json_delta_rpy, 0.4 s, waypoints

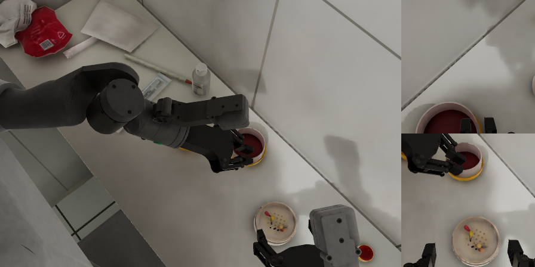R 318 -179 107, 38 69 -62, 88 -48 0, 71. L 378 -36 43, 59 -56 -58, -69 -72 0, 14. Camera 144 -191 699, 27 33 -90, 77 -64 0

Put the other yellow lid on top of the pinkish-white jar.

{"right": {"position": {"x": -0.2, "y": 0.2, "z": 0.0}, "grip": 1.00}, "left": {"position": {"x": -3.4, "y": 53.7, "z": 45.5}, "rotation": {"roll": -3.5, "pitch": -6.5, "yaw": 8.8}, "grip": 0.45}}
